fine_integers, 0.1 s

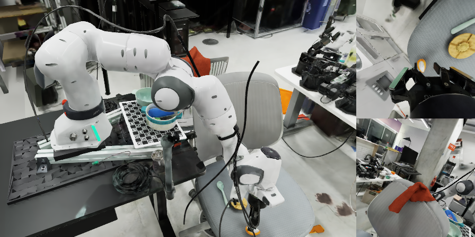R 507 -397 -128, -14 -17 -97, 62 75 -23, 60. Camera 46 -797 849, 27 73 -63, 94 -35 0
50659,-39678,-12756,-10318,-28668,3286,6007

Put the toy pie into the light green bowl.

50829,-37890,-7208,-9552,-29123,2966,8880
